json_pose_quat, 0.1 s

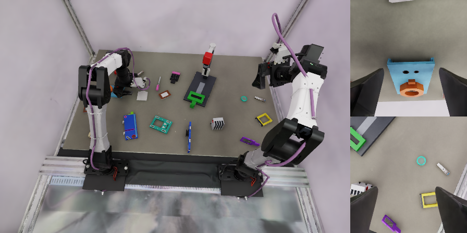R 346 -375 259, 67 29 -68, 35 -93 -4, 88. L 437 314 30, -1 1 -100, -100 7 1, 88. Camera -192 -1 869, 49 1 -87, 4 -100 2
{"right": {"position": [0.346, -0.375, 0.259], "rotation": [0.092, -0.904, -0.156, -0.388], "gripper": 0.088}, "left": {"position": [0.437, 0.314, 0.030], "rotation": [0.000, -0.682, 0.731, 0.006], "gripper": 0.088}}

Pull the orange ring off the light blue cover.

{"left": {"position": [0.437, 0.316, 0.014], "rotation": [0.002, -0.683, 0.731, 0.005]}}
